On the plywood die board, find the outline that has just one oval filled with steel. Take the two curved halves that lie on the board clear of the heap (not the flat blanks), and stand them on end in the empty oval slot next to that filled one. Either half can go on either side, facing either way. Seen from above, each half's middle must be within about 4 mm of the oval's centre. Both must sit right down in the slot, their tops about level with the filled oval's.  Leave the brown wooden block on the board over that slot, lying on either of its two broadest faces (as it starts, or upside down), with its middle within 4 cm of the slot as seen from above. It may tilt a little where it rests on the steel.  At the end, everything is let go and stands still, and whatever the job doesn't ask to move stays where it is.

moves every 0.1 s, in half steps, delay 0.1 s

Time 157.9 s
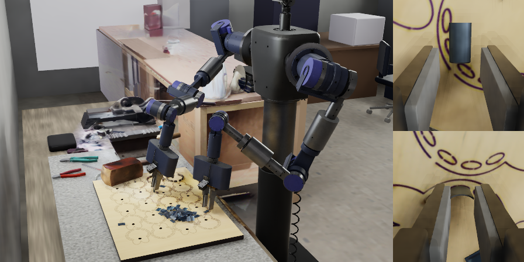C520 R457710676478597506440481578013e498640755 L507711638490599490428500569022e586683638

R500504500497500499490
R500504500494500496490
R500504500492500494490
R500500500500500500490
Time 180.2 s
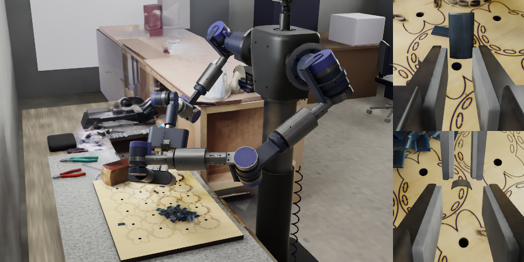C520 R465690671487574434402500519022e494672798 L464697664516552584598500481013e535641586

L500500500500500500490
hold
L500500500500500500504
R496502495
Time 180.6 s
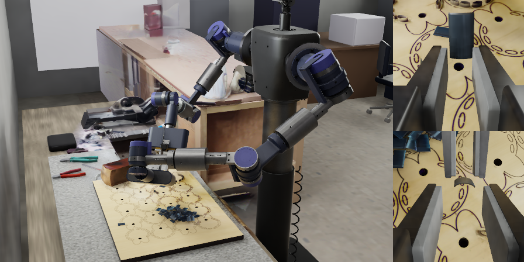C520 R465690671487574434402500519022e494672798 L464696664516552584598500481013e535641585

R495504491502498499500 L500498500500500500490
R494506489
R496508489 L500500500500500500504
R499510492
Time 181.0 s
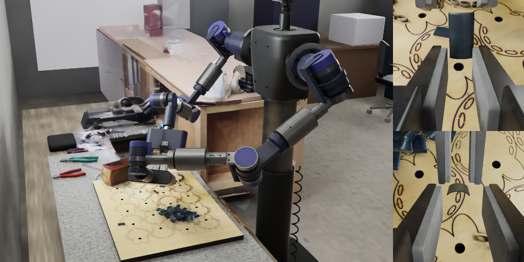C520 R464692669488575435402500518022e494671796 L464696664516552584598500481013e535641585

R498508494 L500500500500500500490
R499502498
L500500500500500500504
hold
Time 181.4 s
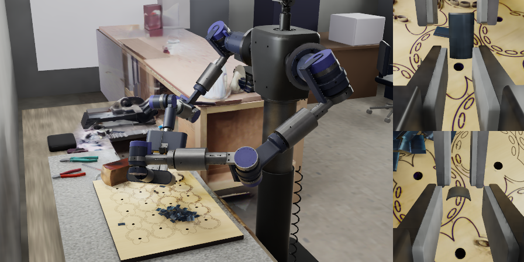C520 R464693668488575435402500518022e494671796 L464696664516552584598500481013e535641585

L500500500500500500490
R500500500499500498485
R500500500500500500485 L500500500500500500504
R500500500500500500495
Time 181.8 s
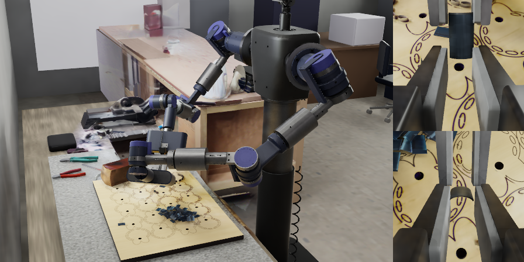C520 R464693668488575435402500518013e494671796 L463696664516552584598500481013e535641585

R500500500500500500495 L500500500500500500490
R500500500500500500495
L500500500500500500504
hold
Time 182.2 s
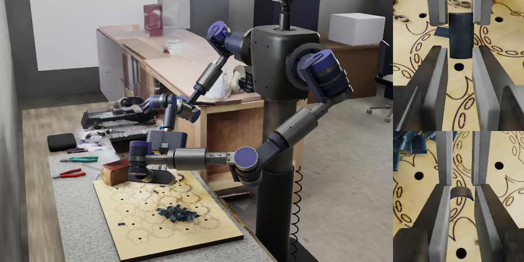C520 R464693668488575435402500518013e494671796 L463696664516552584598500481013e535641585

L500500500500500500490
hold
L500500500500500500514
L500500500500500500509
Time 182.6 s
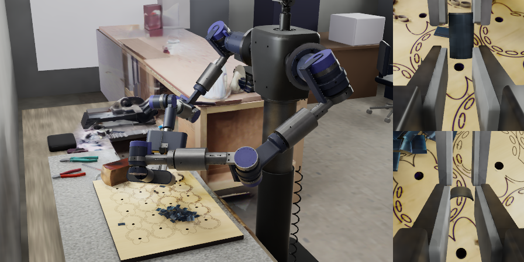C520 R464693668488575435402500518013e494671796 L463696664516552584598500481021e535641585

hold
hold
hold
hold
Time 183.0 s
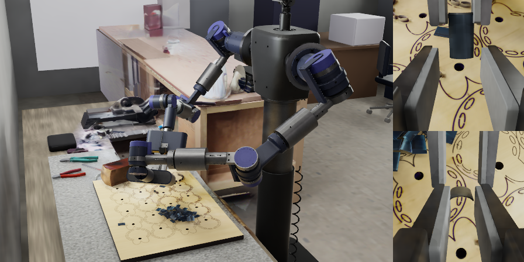C520 R464693668488575435402500518013e494671796 L463696664516552584598500481022e535641585

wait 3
L498500494
L498502488
R499502503504506499490 L493498475
R496504506509512497490 L490492463502498499500
R494508513520524495490 L482478447506490500500
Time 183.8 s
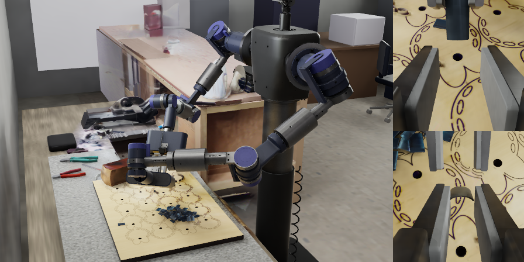C520 R464693669486577438403501522013e494669792 L462696660516552584598500482022e535640584

R491512518529536492490 L475468433508484499500
R491510518533542491490 L472464431510482499500
R490510520537546491490 L474460435510482499500
R491510522537546491490 L482470453508488499500
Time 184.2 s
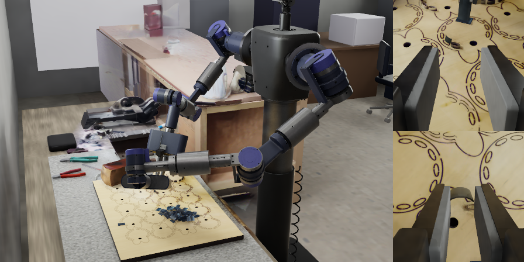C520 R461697674477591466415498553013e495661779 L457689645505545589600500495022e537639578

R490510520537544491490 L488482470504492501500
R491514518533540491490 L494492487
R493518517529538492490
R495522510521524495490
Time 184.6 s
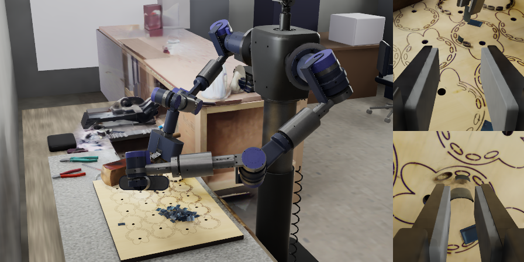C520 R459701678477597495433488573013e496650764 L455686641502544590600500498022e539638575

R498526505512512498490
R499524503506508498490
R500516500
R499506498
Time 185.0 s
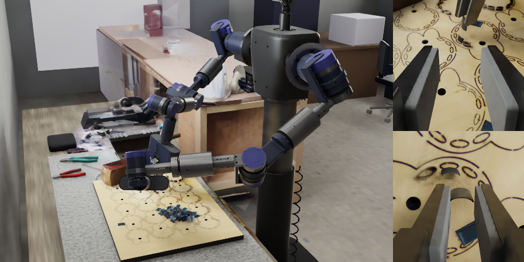C520 R458706679479598505440483578013e497643758 L455686641502544590600500498022e539638575

hold
hold
hold
R499504498499500503490
R499510496
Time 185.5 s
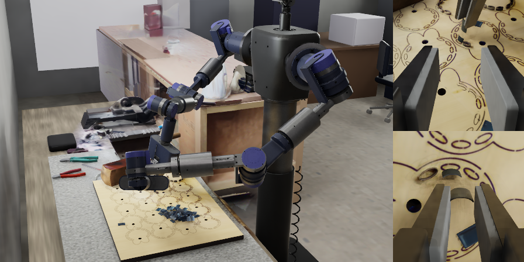C520 R458706679478597505440483578013e497643758 L455686641502544590600500498022e539638575

R496508495
R496508495500498500490
R496504493
R494502494
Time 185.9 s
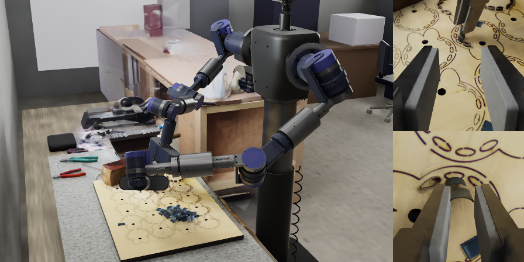C520 R457708678478597505440483578013e497643757 L455686641502544590600500498022e539638575

R494500494
R494500496
hold
hold
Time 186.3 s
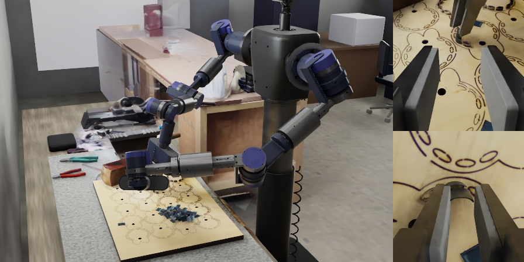C520 R456708677478597505440482578013e497641757 L455686641502544590600500498022e539638575

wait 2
R499502498
R501504497
R502504499
R500504500
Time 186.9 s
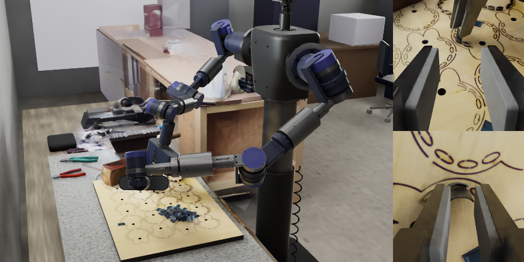C520 R456709677478597505440482578013e497641756 L455686641502544590600500498022e539638575

R500504500
R501504497
R499504498
R499504498
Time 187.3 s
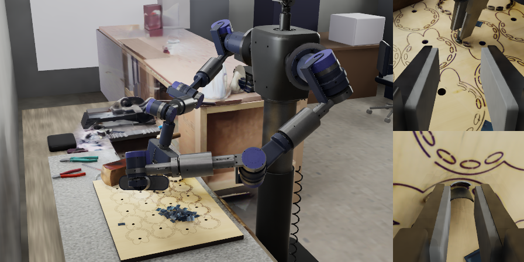C520 R457710677478597505440483578013e497641756 L455686641502544590600500498022e539638575

R501502497
R503502497
R503502497
R500504500497500499490
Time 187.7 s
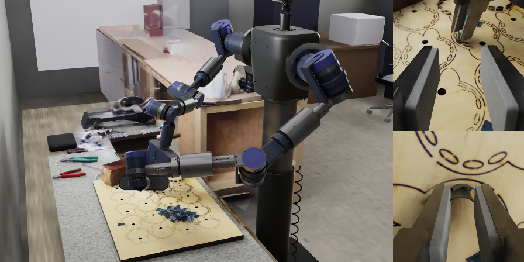C520 R457710677478597505440482578013e497641756 L455686641502544590600500498022e539638575

R500504500494500496490
R498504501492500494490
R498504501494500496490
R498504501494500496490
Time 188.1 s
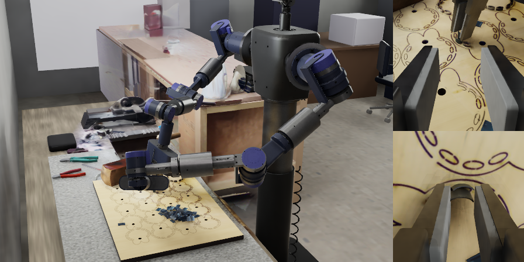C520 R457711677481598501440487579013e496644759 L455686641502544590600500498022e539638575

R498504501492500494490
R499504503489500493490
R499504503489500493490
R498504501494502496490
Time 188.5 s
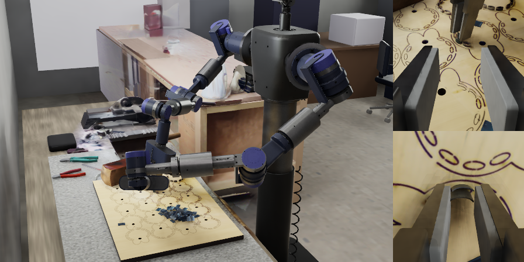C520 R456711677485599494439496579013e495647762 L455686641502544590600500498022e539638575

hold
hold
hold
R500502500500500500514
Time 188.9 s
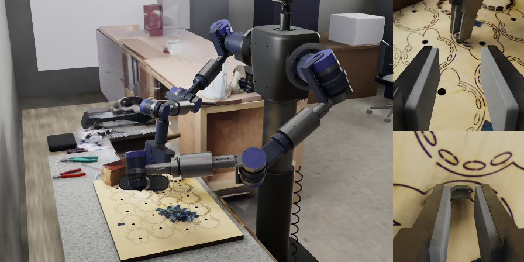C520 R456711677486599493439497579013e495648763 L455686641502544590600500498022e539638575

R500500500500500500509
hold
hold
hold
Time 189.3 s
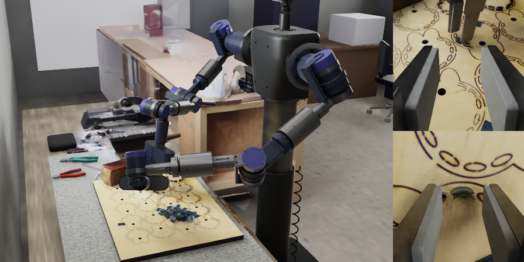C520 R456711677486599493439497579022e495648763 L455686641502544590600500498022e539638575

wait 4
R500486500
R500470500
R500466500
R500466500
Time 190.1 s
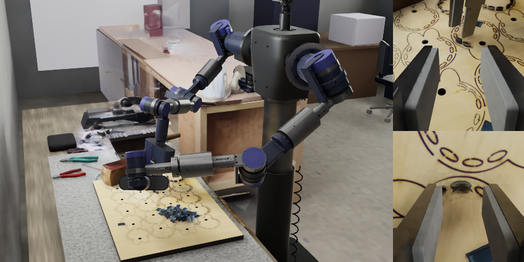C520 R457708677486599493439497579022e495648763 L455686641502544590600500498022e539638575

R500480500
R500496500
hold
hold
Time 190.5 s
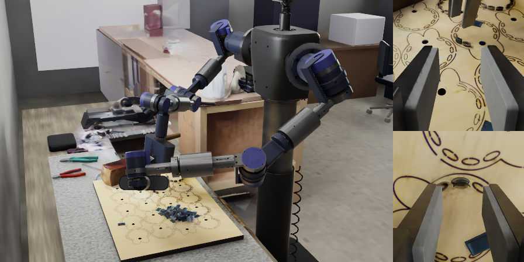C520 R457704677486599493439497579022e494647763 L455686641502544590600500498022e539638575

R494484506500500500540
R487470513498500501540
R476440527497502503540
R467416541496502506528
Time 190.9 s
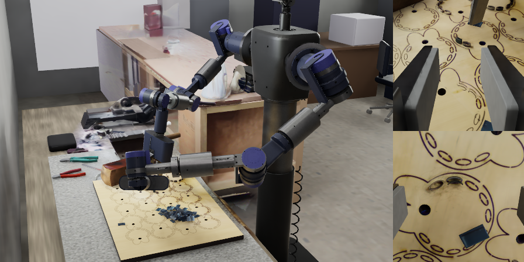C520 R454697680485599492440497580077e491647765 L455686641502544590600500498022e539638575

R455418553494504506513
R445426563494504506500
R433452576491504510500
R427480588489506510500
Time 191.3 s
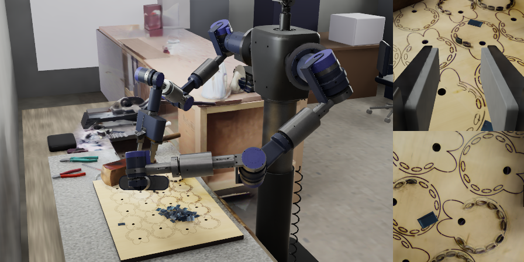C520 R443680693479597486442499581089e484650774 L455686641502544590600500498022e539638575

R426498593491508510500
R429502588492506509500
R450504564494504506500
R467502541496504506500
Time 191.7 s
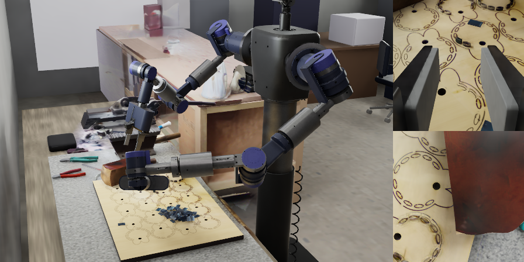C520 R430680709473594482445500583089e479656787 L455686641502544590600500498022e539638575

R485502518
R497502503e508504497
Re508502493
hold
